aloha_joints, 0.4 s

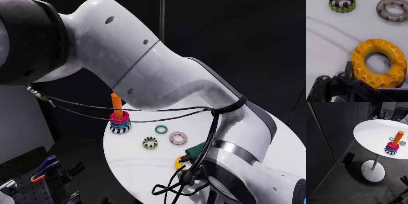R joints -33 54 -16 -83 57 96 35, 546 -298 14, 24 75 -62, 95 -31 0, 88. Camera 190 -492 494, 60 64 -48, 72 -69 -2
[-0.573, 0.948, -0.280, -1.453, 1.002, 1.683, 0.613, 1.00]

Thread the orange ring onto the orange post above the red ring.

[-0.575, 0.948, -0.278, -1.453, 1.002, 1.683, 0.613, 0.54]
